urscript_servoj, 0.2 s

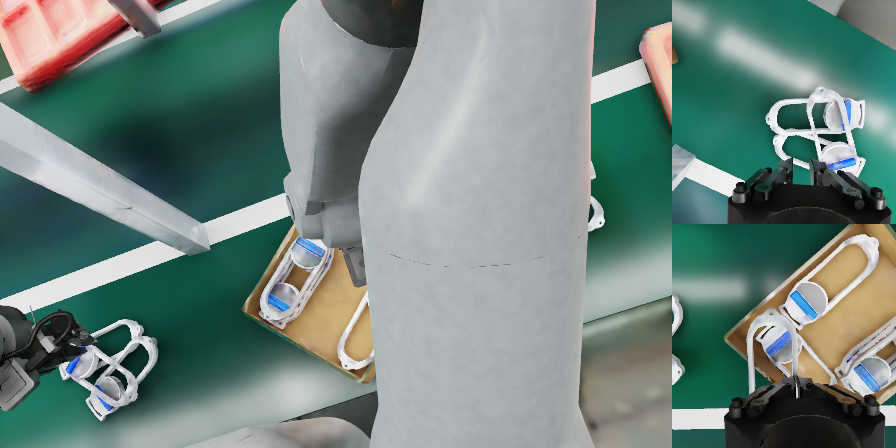R joints 71 74 -141 133 -6 -8 -18, 315 -179 99, 18 2 -98, -2 100 1, 5. L joints 132 26 -73 -133 23 10 67, 291 261 115, 11 11 -99, -45 89 4, 20. Camera 70 -241 865, 33 14 -93, -28 -93 -23
servoj([1.2397, 1.2976, -2.4537, 2.3134, -0.1088, -0.1374, -0.3189]) # right
rq_move(241) # right
servoj([2.3053, 0.4610, -1.2685, -2.3283, 0.4084, 0.1687, 1.1664]) # left
rq_move(199) # left

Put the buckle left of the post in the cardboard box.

servoj([1.2279, 1.2840, -2.4297, 2.3090, -0.2276, -0.0964, -0.3364]) # right
rq_move(255) # right
servoj([2.2958, 0.4291, -1.2748, -2.3004, 0.3604, 0.1766, 1.1755]) # left
